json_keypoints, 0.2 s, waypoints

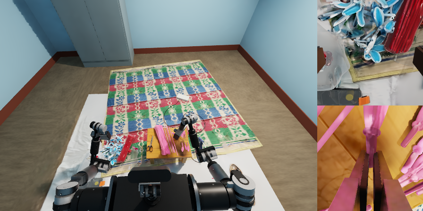R 501 -211 299, 10 7 -99, 78 -62 3, 4. L 489 468 281, 1 0 -100, -4 -100 0, 74. Camera -81 -42 1432, 65 0 -76, -3 -100 -3
{"right": {"points": [489.2, -219.1, 418.1, 491.4, -203.4, 298.6, 509.9, -218.1, 299.4]}, "left": {"points": [488.4, 467.4, 400.8, 487.5, 420.9, 280.6, 491.2, 514.8, 281.0]}}

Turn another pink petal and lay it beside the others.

{"right": {"points": [476.0, -224.8, 417.1, 482.2, -211.1, 297.6, 501.8, -216.8, 299.8]}}
